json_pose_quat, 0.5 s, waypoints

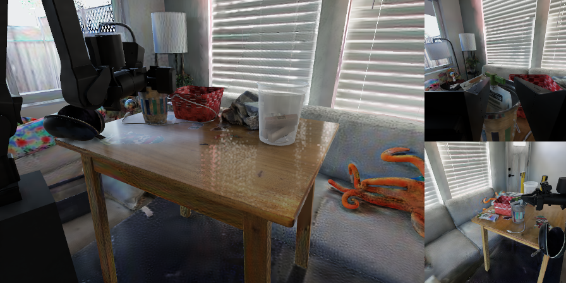R 377 159 146, 81 58 4, 58 -81 -4, 34. Camera 39 -481 229, 61 70 -37, 75 -66 -1
{"arm": {"position": [0.377, 0.159, 0.146], "rotation": [0.234, -0.665, -0.197, -0.682], "gripper": 0.034}}

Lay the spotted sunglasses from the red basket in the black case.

{"arm": {"position": [0.357, 0.145, 0.151], "gripper": 0.035}}
